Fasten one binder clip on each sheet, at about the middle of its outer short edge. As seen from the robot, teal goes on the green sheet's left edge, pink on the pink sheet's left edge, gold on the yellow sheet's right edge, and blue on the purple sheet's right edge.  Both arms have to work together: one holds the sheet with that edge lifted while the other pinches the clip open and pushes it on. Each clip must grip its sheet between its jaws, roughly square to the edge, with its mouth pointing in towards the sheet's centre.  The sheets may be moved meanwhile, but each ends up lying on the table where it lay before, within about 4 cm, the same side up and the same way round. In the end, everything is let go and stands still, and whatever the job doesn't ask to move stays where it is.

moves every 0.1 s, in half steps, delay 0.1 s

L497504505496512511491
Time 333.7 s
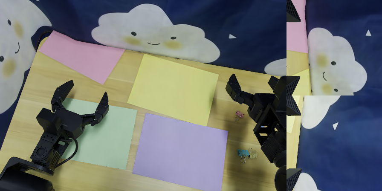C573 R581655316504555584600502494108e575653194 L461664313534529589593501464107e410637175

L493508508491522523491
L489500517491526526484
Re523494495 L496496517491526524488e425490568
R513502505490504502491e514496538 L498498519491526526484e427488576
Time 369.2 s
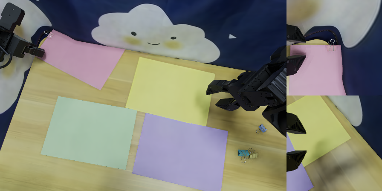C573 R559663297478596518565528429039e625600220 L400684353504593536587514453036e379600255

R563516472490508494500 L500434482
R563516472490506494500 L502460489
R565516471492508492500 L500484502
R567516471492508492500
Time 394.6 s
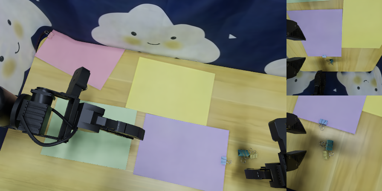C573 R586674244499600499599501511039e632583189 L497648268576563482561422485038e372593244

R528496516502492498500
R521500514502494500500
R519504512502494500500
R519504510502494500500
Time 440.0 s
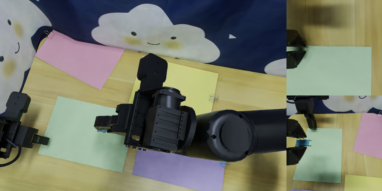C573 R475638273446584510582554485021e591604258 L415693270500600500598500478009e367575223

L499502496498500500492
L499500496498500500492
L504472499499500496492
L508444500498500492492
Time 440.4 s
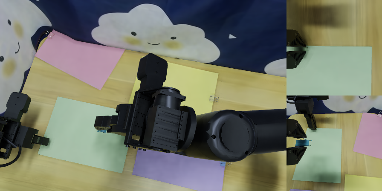C573 R475638273446584510582554485021e591604258 L415691268502600499598498478009e368574222

L515430505500498492492
L524430505500496492492
L525432503500496492492e507462478
L531434503502498491492e507464484
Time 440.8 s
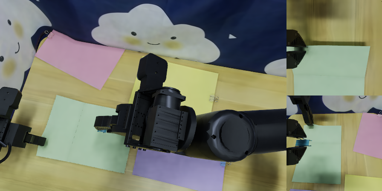C573 R475638273446584510582554485021e591604258 L420675268509600498598490481009e368568217

L536440496500500492492
L539442493498500492492
L522464499
L529468500501500496492
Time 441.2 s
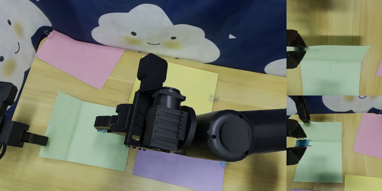C573 R475638273446584510582554485021e591604258 L427666267514599496597485482009e369564215

L546458494501500494492
L538464498
R492504500 L540470497501502496492
R484510501 L552468493500500492492
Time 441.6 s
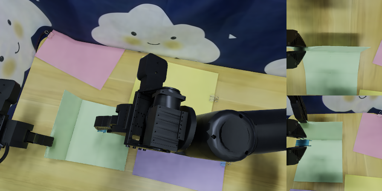C573 R475638273447584510582554485021e590604258 L434660265517598496597482482009e370563215

R478514503 L561470489500502492492e503490514
R477516505500500502500 L559474489498502492492e502492520
R484510503 L535486492
R486510501 L532494495499500496492
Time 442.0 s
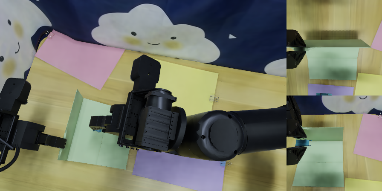C573 R471641274446583510582555485021e587605259 L445655264523597495596477482009e370562217

R484510501 L539496493499500494492
R484512501 L543496489499502494492
R490508502 L525496494
R492506500500502502500 L521498493500500498492
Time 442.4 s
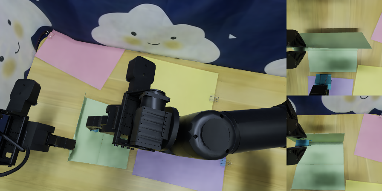C573 R469642274446583510582555485021e586605259 L452654262526597495595474482009e369564220

R492504500 L521500495499500496492
R493504497e498494502 L521500493
R494502499e499492504 L518500496
R496502501 L515500495500500498492
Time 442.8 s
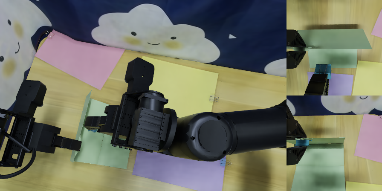C573 R468643274445583511581556484021e585605259 L455654262527596495595472483009e369566222

R494504501 L515500495
R494504501 L516500497499502496492
R496502501 L511500495
L506500499
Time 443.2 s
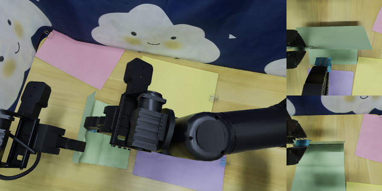C573 R467643274445583510582556484021e585605260 L458654261529596494594470482009e369567224

hold
Le502492502
Le502490500
hold
